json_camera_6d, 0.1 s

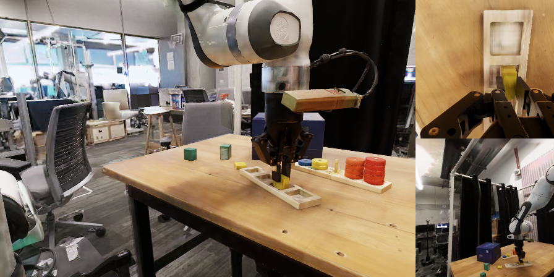R 151 75 535, 3 98 21, -93 11 -36, 16. Camera 224, -3 -98 -21
{"arm": {"position": [0.151, 0.075, 0.535], "rotation": [0.377, 0.181, -0.908, -0.926, 0.105, -0.363], "gripper": 0.016}}

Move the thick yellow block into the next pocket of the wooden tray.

{"arm": {"position": [0.155, 0.079, 0.537], "rotation": [0.382, 0.176, -0.907, -0.924, 0.104, -0.369], "gripper": 0.000}}
